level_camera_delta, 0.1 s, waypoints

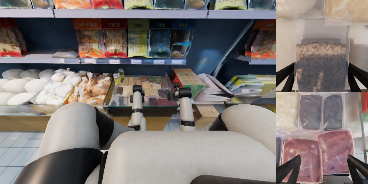R 303 522 447, 1 82 58, 100 0 -1, 75. L -3 605 464, 1 95 31, 100 -2 1, 80. Base. Camera 644, 0 72 70, 100 0 0

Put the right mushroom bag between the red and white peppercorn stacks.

R500500500498500500499 L499499500500500500499 B500500500
